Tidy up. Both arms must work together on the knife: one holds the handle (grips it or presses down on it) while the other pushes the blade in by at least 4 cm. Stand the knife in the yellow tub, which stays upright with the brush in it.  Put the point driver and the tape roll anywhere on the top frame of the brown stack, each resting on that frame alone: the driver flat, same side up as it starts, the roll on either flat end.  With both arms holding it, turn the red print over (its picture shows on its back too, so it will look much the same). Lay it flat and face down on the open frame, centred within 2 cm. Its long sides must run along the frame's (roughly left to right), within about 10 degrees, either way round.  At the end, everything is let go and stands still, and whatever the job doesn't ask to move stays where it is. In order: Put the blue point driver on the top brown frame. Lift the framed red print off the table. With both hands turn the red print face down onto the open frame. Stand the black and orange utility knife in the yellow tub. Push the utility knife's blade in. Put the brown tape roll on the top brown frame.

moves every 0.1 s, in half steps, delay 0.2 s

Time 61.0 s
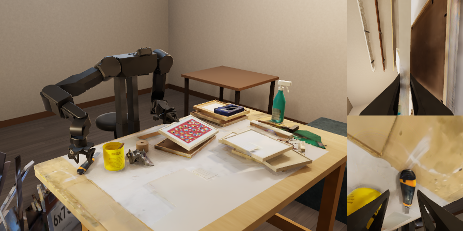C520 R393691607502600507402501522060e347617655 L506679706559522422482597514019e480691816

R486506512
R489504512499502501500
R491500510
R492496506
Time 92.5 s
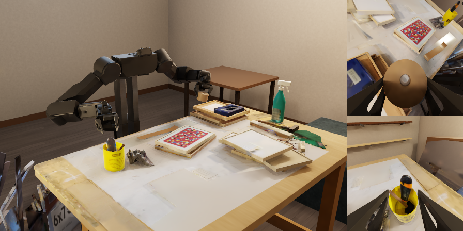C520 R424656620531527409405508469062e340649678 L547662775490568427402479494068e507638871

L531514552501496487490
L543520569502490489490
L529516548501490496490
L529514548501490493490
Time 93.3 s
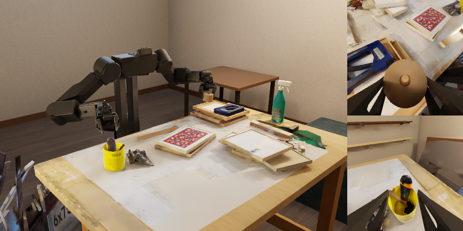C520 R424656620531527409405507469062e340649678 L557668792502570429401492490068e498641872

L521524540500496492490
L526524543498492493490
L526518534498492493490
L518510525497494494490
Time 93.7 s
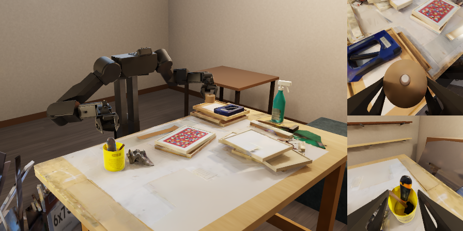C520 R424656620531527409405507470062e340650679 L562674803507572431401498488068e496644872

L512510514497494497490
L506514505
L501514501
L500516500
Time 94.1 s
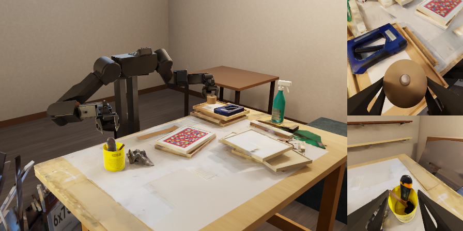C520 R424656620531528409405507469062e340650679 L565677807510572431401500485068e495647870

L500516500
Re502510507 L500516497
Re503512508 L500516497
L499510499
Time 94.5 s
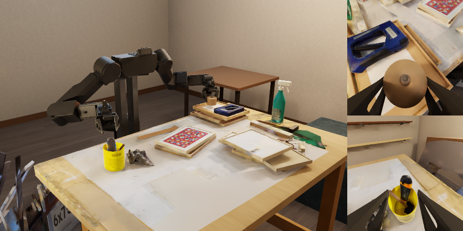C520 R424656620531527409405507469062e340650679 L565679807512572431401501484068e494649869

L499506499
hold
hold
hold
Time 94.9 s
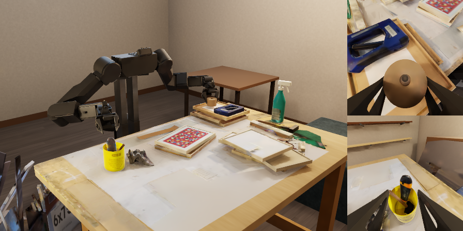C520 R424656620531527409405507470062e341652680 L565681807512571431401501484068e494651868

hold
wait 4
L500506500
L500514500
L500518500
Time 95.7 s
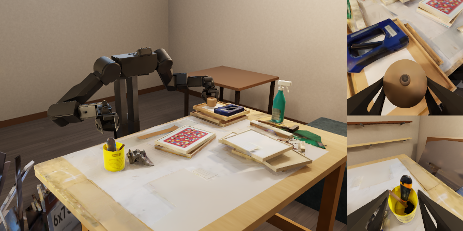C520 R424656620531527409405507469062e340652680 L565681807512571431401501484068e494652868

L500518500
L500512500
L500508500
L500506500
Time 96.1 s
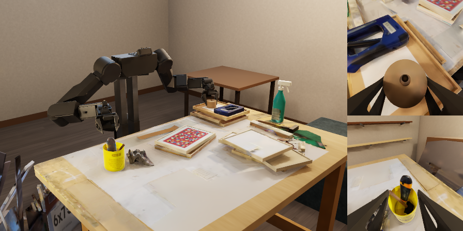C520 R424656620531527409405507469062e340652680 L565684807512571431401501484068e493654866

L500506503e499494504
L499506501500498503519e500492506
L497508506503500503519
L496506504501502501517
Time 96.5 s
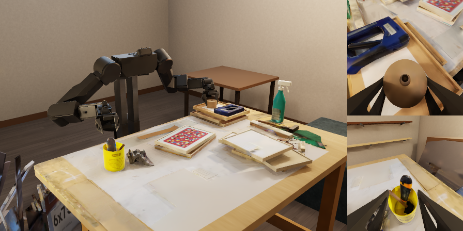C520 R424656620531527409405507469062e340652680 L565684806513570430401502484068e493654866

L499504504
hold
hold
hold
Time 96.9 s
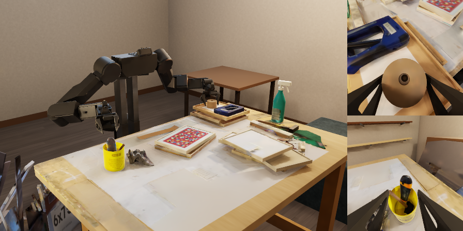C520 R424656620531527409405507469062e340652680 L565685806512570430401501484084e493654866

L499482510
L498464517
L497436527
L500416530
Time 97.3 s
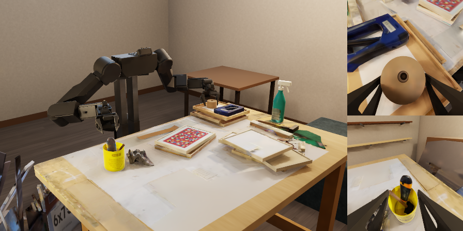C520 R424656620531527409405507469062e340652680 L564684808511571430401499484084e493652867

L499422526503502494500
L498436517503502494500
L497462503500504494500
L498478496500504494500e503480508
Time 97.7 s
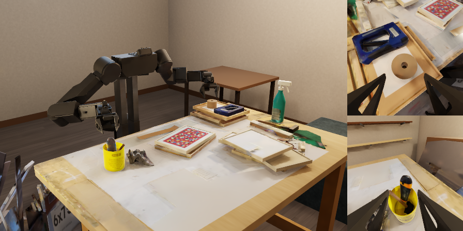C520 R424656620531527409405507469062e340652680 L564672815512571430402499482084e492640874

L500486492e504488504
L500490494
L502486491
L502486491
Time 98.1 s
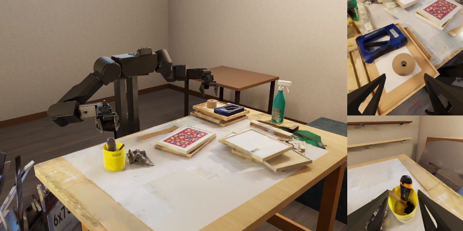C520 R424656620531527409405507469062e340652680 L563670816512571431402499483084e492636876

L503488494
L501494496
hold
hold
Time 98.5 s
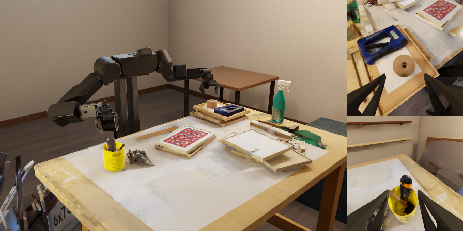C520 R424656620531527409405507469062e340652680 L564669815512571431401500484084e492636876

hold
hold
hold
hold
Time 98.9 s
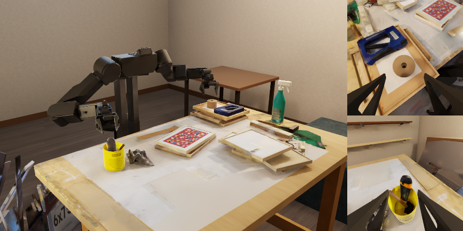C520 R424656620531527409405507469062e340652680 L564669815512571430401501484084e492636876

hold
hold
hold
hold
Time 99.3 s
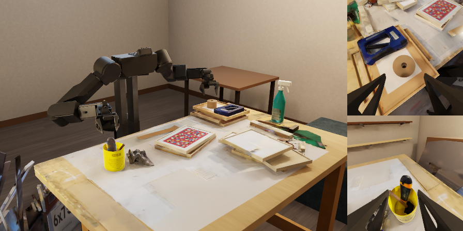C520 R424656620531527409405507469062e340652680 L564669815512571430401501484084e492636876

hold
hold
hold
hold
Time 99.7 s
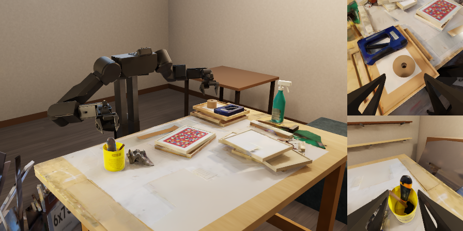C520 R424656620531527409405507469062e340652680 L564669815512571430401501484084e492636876

done
